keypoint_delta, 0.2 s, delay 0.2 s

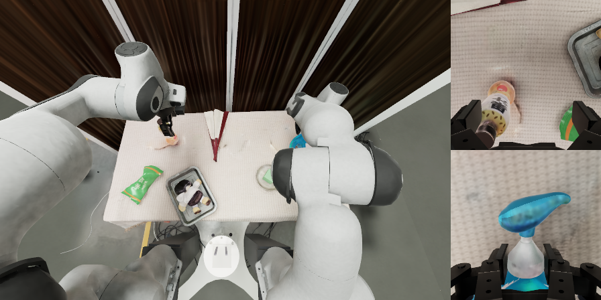R 425 802 440, 2 100 -1, 100 -2 -2, 32. L -209 588 353, 0 100 0, 4 0 -100, 85. Camera 861, 1 92 38, 100 -1 0

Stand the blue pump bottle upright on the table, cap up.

R459430539528499499465501508 L500500500500500495500500504
